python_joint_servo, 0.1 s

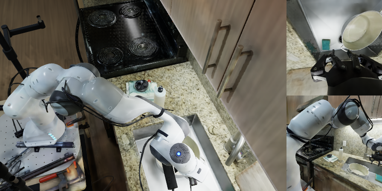R joints -36 45 -4 -83 24 139 -48, 623 -466 76, 30 3 -95, 11 99 6, 55. Camera 312 -738 1149, 17 57 -80, 96 -28 0
arm.servo_j([-0.636, 0.779, -0.065, -1.451, 0.423, 2.426, -0.838])
arm.gripper.move(0.055)

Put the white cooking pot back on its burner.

arm.servo_j([-0.603, 0.839, -0.101, -1.389, 0.382, 2.304, -0.716])
